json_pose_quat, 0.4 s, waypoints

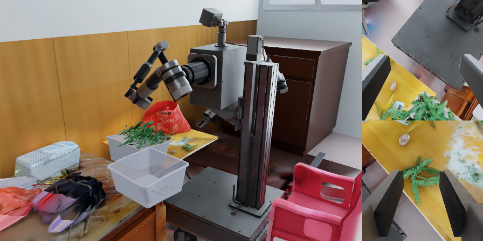R 273 -255 131, 52 54 -66, 73 -69 1, 26. L 279 -58 402, -47 -21 -86, -59 80 13, 52. Camera -795 1445 896, 55 -76 -34, -81 -59 0
{"right": {"position": [0.273, -0.255, 0.131], "rotation": [0.159, -0.834, -0.363, -0.383], "gripper": 0.026}, "left": {"position": [0.279, -0.058, 0.402], "rotation": [0.268, 0.316, -0.910, 0.023], "gripper": 0.052}}

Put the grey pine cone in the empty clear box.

{"left": {"position": [0.336, -0.100, 0.276], "rotation": [0.221, 0.507, -0.833, 0.015]}}
